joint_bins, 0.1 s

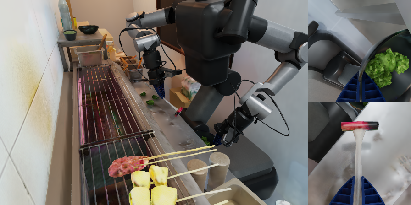R joints -74 -47 78 -123 100 -68 52, 199 -19 121, -20 25 -95, 78 63 0, 9. L joints 61 26 -7 -117 -123 -33 -105, 15 236 -57, 34 -30 -89, 67 -59 45, 3. Camera 552 832 583, -30 -83 -48, -94 34 -1

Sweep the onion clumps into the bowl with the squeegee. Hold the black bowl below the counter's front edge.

135 106 126 124 124 134 117 0 128 128 128 128 128 128 128 0
